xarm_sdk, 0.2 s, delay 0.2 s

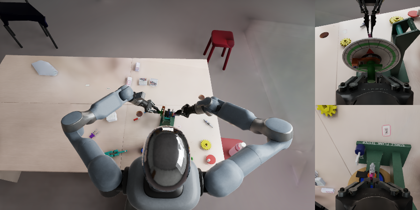R 493 -102 139, 21 65 -73, -98 18 -12, 6. L 513 17 117, -3 -70 -71, -98 17 -12, 18. Camera -116 27 1247, 52 0 -85, 2 -100 1
right.set_servo_cartesian([493.2, -101.5, 139.3, -170.9, 42.5, -94.3])
right.set_gripper_position(48)
left.set_servo_cartesian([513.3, 17.4, 117.1, -170.3, -43.6, -106.6])
left.set_gripper_position(147)

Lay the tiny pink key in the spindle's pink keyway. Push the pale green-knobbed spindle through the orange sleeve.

right.set_servo_cartesian([490.3, -100.3, 134.1, -170.4, 42.2, -93.6])
right.set_gripper_position(0)
left.set_gripper_position(0)
